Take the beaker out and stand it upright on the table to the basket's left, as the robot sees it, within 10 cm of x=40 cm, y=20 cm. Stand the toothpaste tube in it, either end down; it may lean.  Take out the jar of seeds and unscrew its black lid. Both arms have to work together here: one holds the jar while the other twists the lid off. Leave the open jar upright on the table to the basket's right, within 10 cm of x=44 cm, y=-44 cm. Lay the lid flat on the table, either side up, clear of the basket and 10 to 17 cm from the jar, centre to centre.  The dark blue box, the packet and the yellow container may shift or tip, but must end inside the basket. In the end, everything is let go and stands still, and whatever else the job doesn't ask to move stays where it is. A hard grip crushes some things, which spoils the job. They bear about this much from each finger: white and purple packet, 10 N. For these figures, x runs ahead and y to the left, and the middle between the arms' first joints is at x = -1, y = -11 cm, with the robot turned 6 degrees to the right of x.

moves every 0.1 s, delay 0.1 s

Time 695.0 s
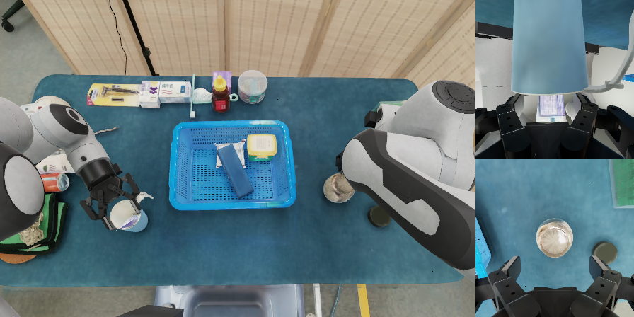C567 R579665304500600500598500480085e561544202 L431675277557515419582500557062e417574261

L478473529
L476461533501500501523
L476453533500499501523
L482458526500499501521
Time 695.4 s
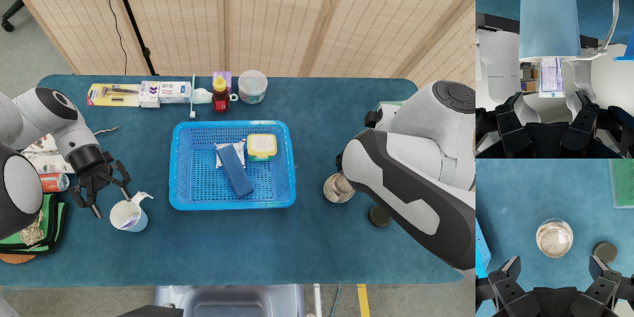C567 R579665304500600500598500480085e561544202 L426665285556515418583498556077e417574261

L487464518500498502508
L492479510
L496490504
L499497500
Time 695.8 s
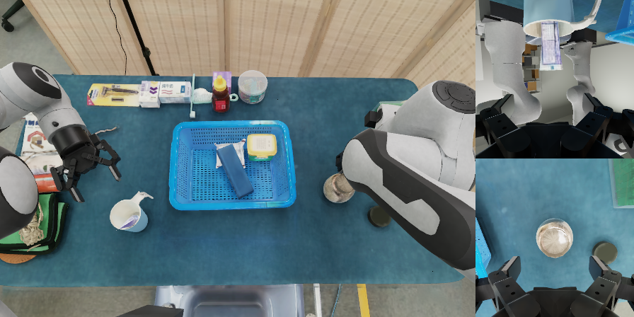C567 R579665304500600500598500480085e561544202 L423656289556517419583498556085e416573260

L500499499
hold
hold
hold
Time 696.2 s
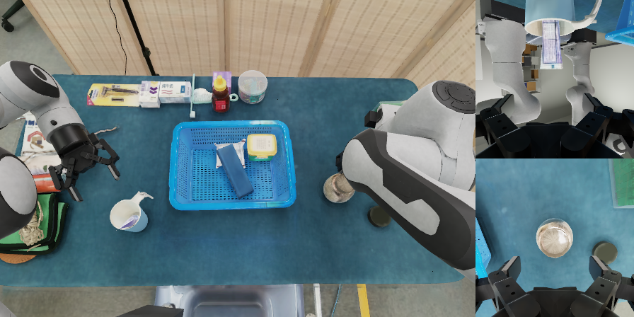C567 R579665304500600500598500480085e561544202 L422656289556517419582500557085e416573260

hold
L503499499
L504499500
L503499500
